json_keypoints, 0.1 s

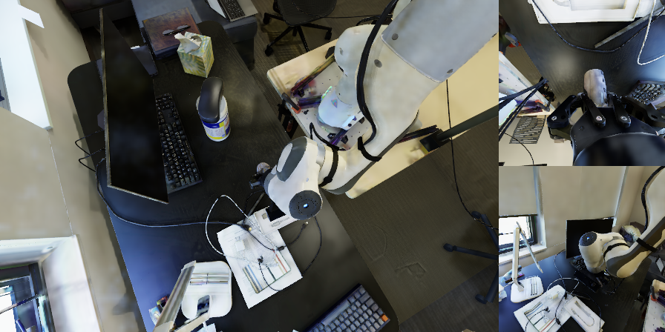R 408 91 129, -6 -47 -88, 99 -12 -1, 40. Camera 562 235 873, -16 -24 -96, -87 49 2
{"arm": {"points": [415.8, 147.0, 235.0, 378.5, 94.8, 129.3, 437.6, 87.6, 128.8]}}

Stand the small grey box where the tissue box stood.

{"arm": {"points": [414.3, 117.0, 217.3, 385.3, 51.9, 120.3, 404.6, 46.4, 120.3]}}
